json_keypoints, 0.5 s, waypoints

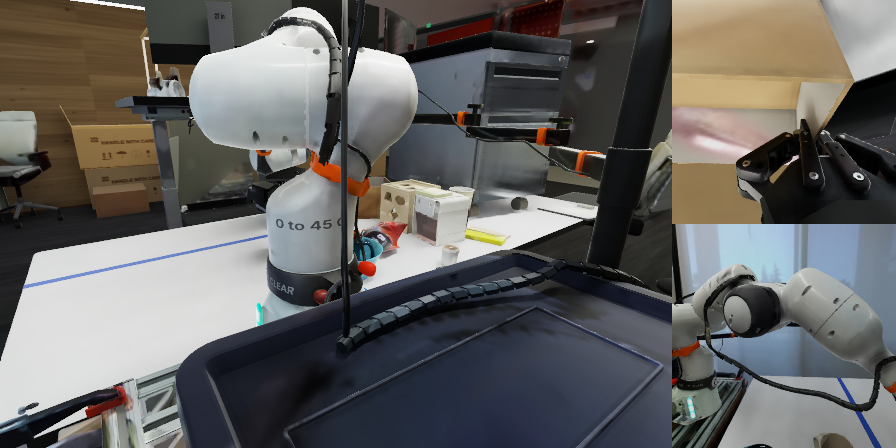R 820 -374 96, 51 -29 -81, 50 87 0, 4. Camera -372 213 376, 79 -54 -31, -56 -83 0
{"arm": {"points": [758.3, -339.1, 193.4, 813.5, -384.9, 96.4, 825.6, -363.8, 96.4]}}

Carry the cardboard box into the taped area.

{"arm": {"points": [761.3, -343.0, 255.9, 817.4, -386.6, 158.7, 827.4, -368.9, 158.7]}}
